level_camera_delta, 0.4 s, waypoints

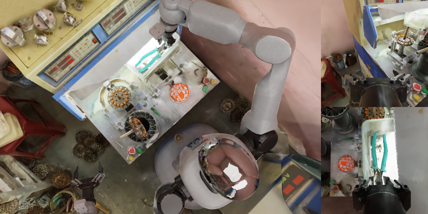R 2 1101 423, -13 99 -6, -67 -4 74, 30. L -333 1177 -103, -17 58 79, 98 0 21, 101. Camera 1344, -1 99 13, 100 1 0

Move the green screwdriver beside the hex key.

R544451458493474505499
